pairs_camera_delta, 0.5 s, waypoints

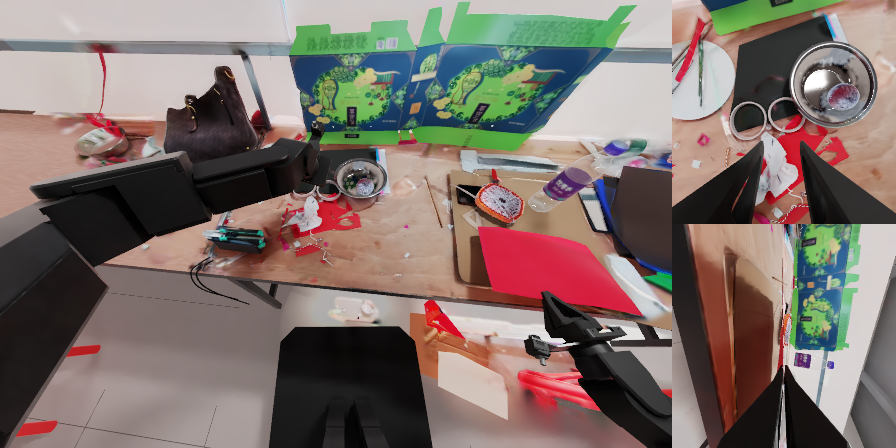R 447 154 449, -7 -72 69, -2 -69 -73, 1. L -50 -133 590, 19 2 98, 94 28 -19, 40. Base. Camera 566, -2 -50 -86

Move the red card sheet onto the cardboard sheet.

R: position x=+3 y=+5 z=+9 rotation rx=-0.7 ry=+0.6 rz=+0.0 grip=-1 | L: position x=-2 y=-2 z=+0 rotation rx=+0.1 ry=-0.3 rz=+0.0 grip=-1 | base forward=+0 left=+0 turn_left=+0.0
